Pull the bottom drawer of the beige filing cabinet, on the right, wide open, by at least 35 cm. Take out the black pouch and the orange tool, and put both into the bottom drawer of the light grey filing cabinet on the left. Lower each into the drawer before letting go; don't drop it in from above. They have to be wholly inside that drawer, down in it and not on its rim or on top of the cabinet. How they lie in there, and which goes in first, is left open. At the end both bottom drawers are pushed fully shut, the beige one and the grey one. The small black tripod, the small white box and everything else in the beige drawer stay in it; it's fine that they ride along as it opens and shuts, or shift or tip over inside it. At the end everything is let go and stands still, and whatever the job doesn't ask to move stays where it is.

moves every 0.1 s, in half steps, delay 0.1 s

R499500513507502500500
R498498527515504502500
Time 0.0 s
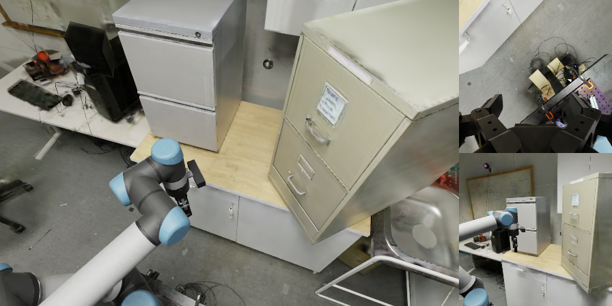C552 R462707351500600498544498410085

R494496564536512503491
R490494597556518504491
R484492642583526506481
R481488678603532508481
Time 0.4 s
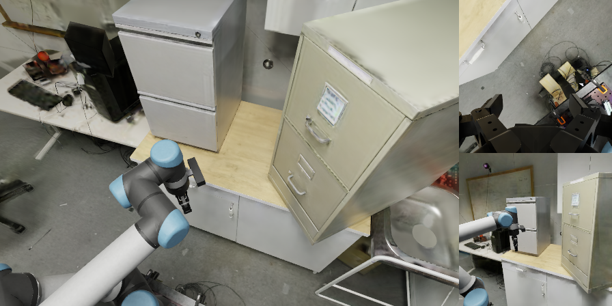C552 R461706358500599511540510409081

R478484702616534509479
R478480714623536509480
R475478707621536508480
R474478697619534509482
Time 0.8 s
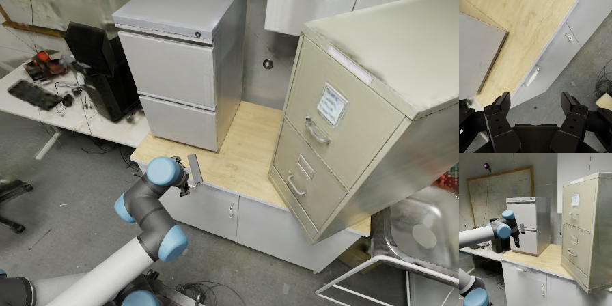C552 R460705381503584554527551418062

R472480682611530509483
R472486642588524509484
R471486644590524510492
R470486650594524510485
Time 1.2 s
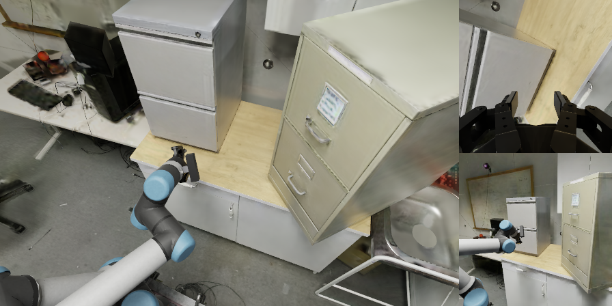C552 R459702401510558581517579442045

R473490622579520508491
R472490635586522508492
R474490650593526509480
R474490667600528509487
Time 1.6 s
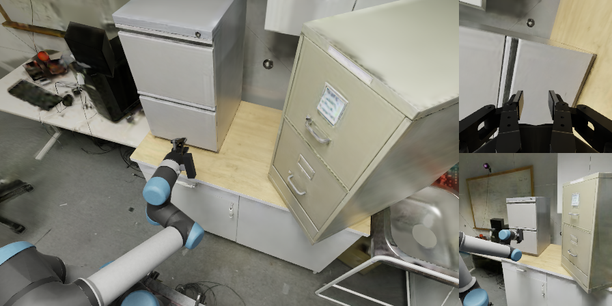C552 R458700416517530594511594468033

R479490677595526509487
R483490679588524509488
R489496669566518507500
R497502655543510507500
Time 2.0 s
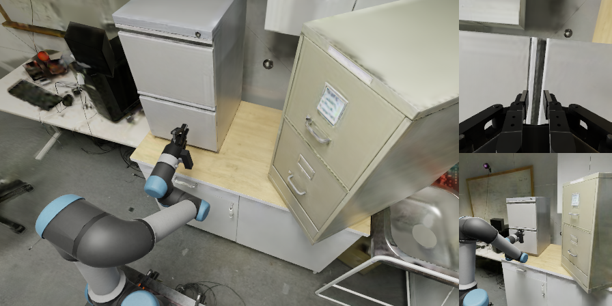C552 R456697437527494596508600504020

R501504622523506505500
R505504596512502503500
R504504563
R502504539
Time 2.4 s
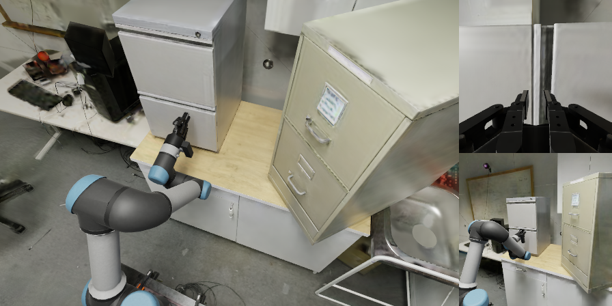C552 R456697453530481594506598518020

R501506522
R501506510
R500506504
R500504500
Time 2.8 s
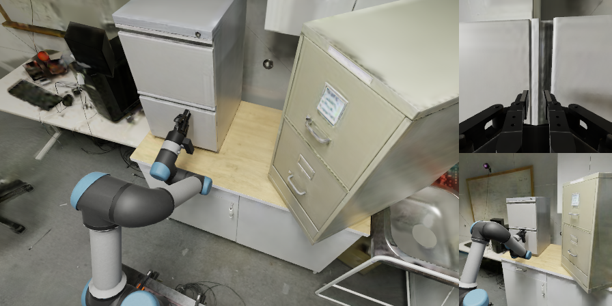C552 R457697456530480593506598519020

hold
hold
hold
hold
hold
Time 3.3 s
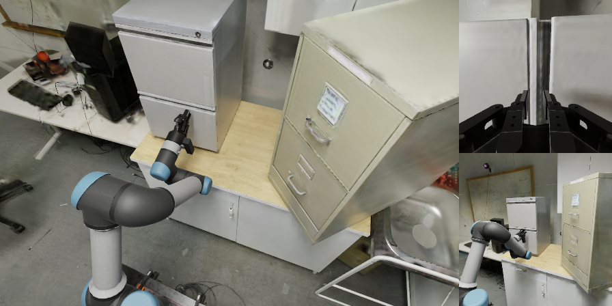C552 R457698457530481593506598518020

R499498497
R499496497
hold
hold
hold
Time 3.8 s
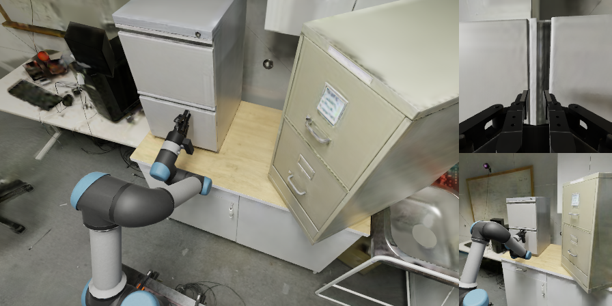C552 R457697456530481593506598518020

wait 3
R503496514
R506492525
R509488536
R510486546
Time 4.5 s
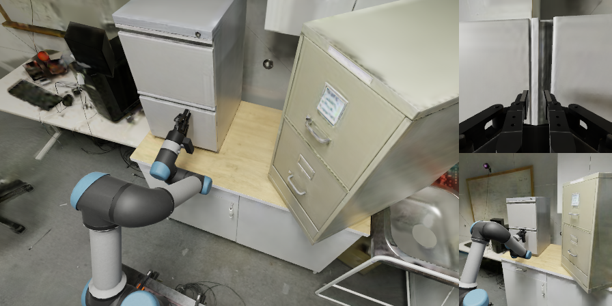C552 R457697457530481593506598518020

R510490546
R511492544
R509496538
R510498534
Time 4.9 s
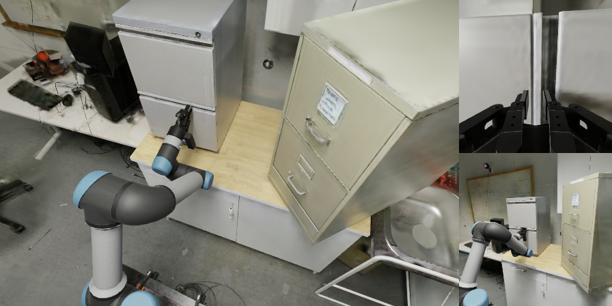C552 R458695462530481593506598519020

R506500525
R503502518
R502502513500500500480
R500504507500500500480
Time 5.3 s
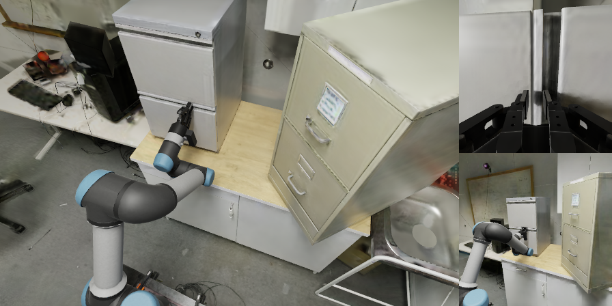C552 R459694465530481593506598519020

R499504506500500500480
R500504504
R498504496500500500487
R498504496500500500487
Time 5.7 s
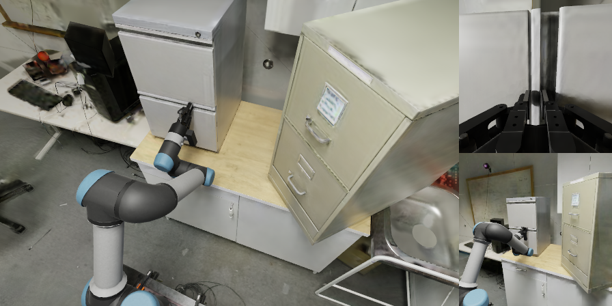C552 R459695465530481593506598518013

R498504496500500500487
R497504498
R498504499
R498504499
R498504499
R498504499
R498504499
R498504499
R498504499
R495504485
R489504472
R477504434
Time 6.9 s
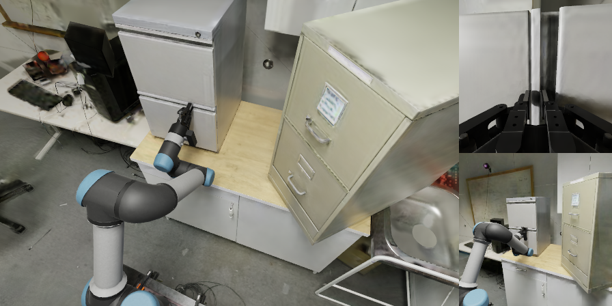C552 R459695465530481593506598519013

R467504400
R455504365
R447504340
R441504324
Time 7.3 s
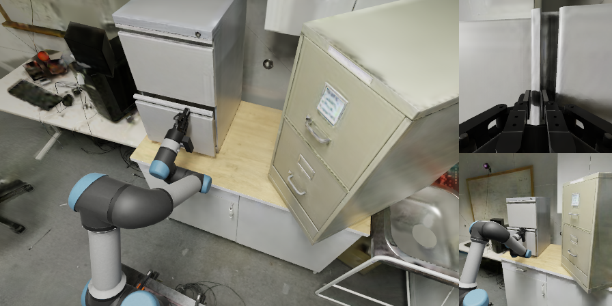C552 R456695454530481593506598519013

R439504316
R441504327
R444504338
R457504371
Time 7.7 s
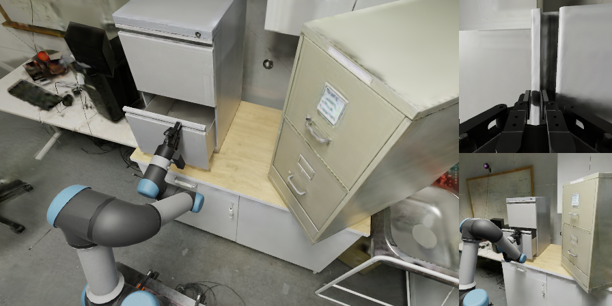C552 R449695433531481593506598518013

R464504401
R476504436
R483502462
R489502479500498500514
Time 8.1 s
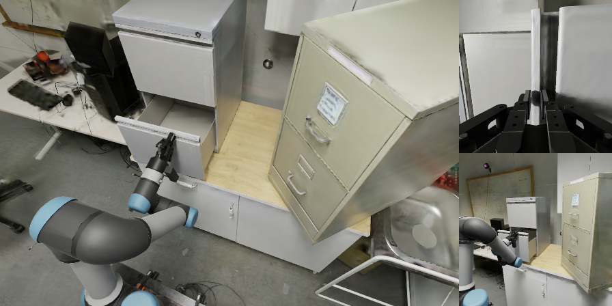C552 R445695420531481593506598519013

R493502489498498499507
R494502494498498499507
R495502497500498500507
R497502498
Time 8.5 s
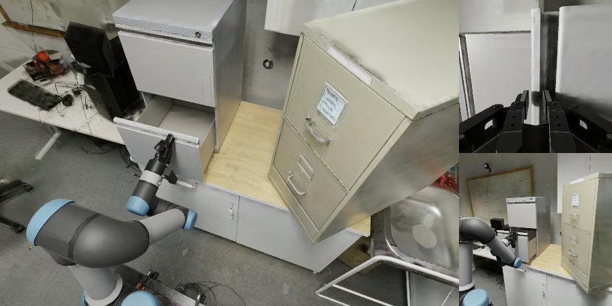C552 R444695419530481593506598518021

hold
hold
hold
hold
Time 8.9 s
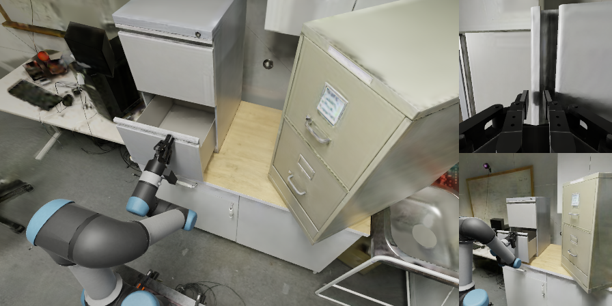C552 R444695418530481594506598519020

hold
R497504489500502500505
R494506475500502500505
R494512456497502501505
R493514438496504502505
R520516433490510505500
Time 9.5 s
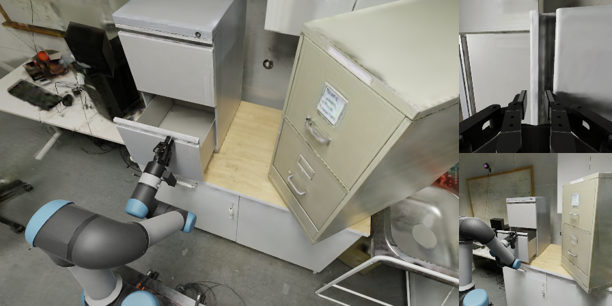C552 R443696416530481593506598518025

R547516430484514507500
R595520424474524512500
R633524419464534518500
R667528414459540522500
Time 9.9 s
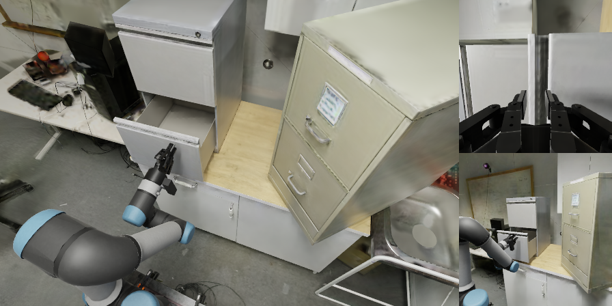C552 R449698408536488592504599512025

R686532409455546524500
R701536411456550527500
R709538414457552528500
R714538421460552527507
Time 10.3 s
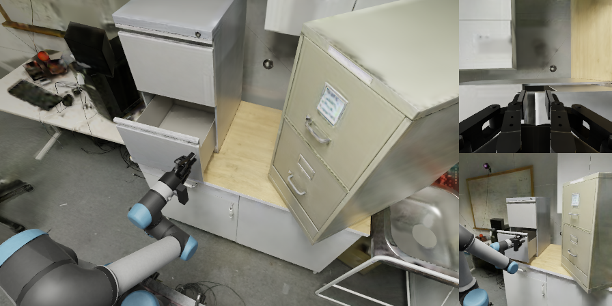C552 R470702398553508585494600494025

R717538428462554528507
R720536434466554529507
R721534440469556528507
R724534444470556526500
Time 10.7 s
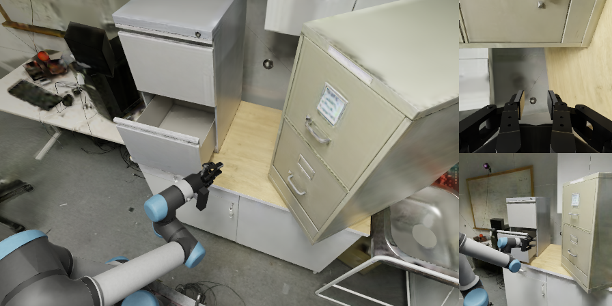C552 R496707389567528568479596481032

R724534446470556526500
R721534447470556526500
R718534449473554526500
R696532455475548522500
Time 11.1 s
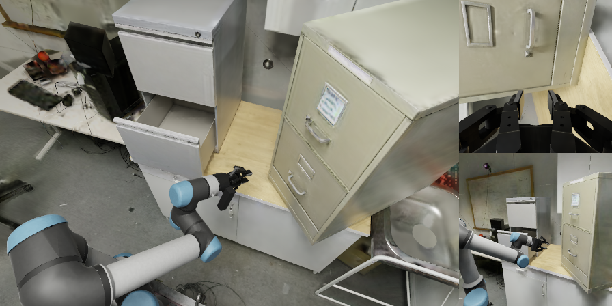C552 R523711383577544547464590476032

R675528458479544520500
R635520467483534516500
R602514475486526512500
R565508485490516508500
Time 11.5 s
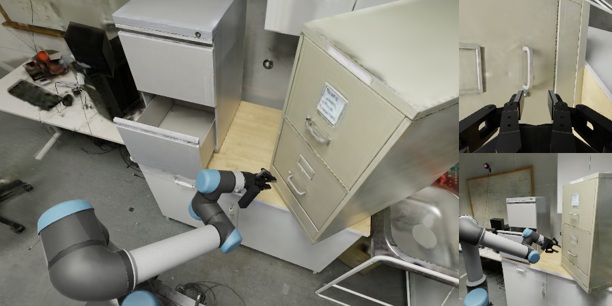C552 R544715378579554528452584476032

R540504492495510504500
R521500496496506502500
R513500498
R507498500
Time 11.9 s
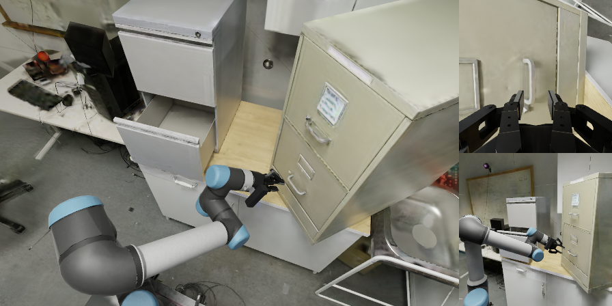C552 R550716376579557522448582476032

R504498500
hold
hold
hold
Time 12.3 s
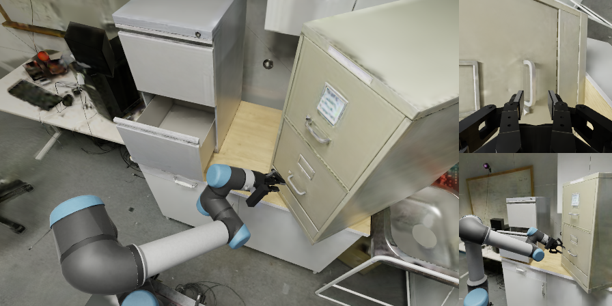C552 R551716376579557521448582476032

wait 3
R507506504500498500494
R516510508500498500494
R537524516500498500494
R556534520
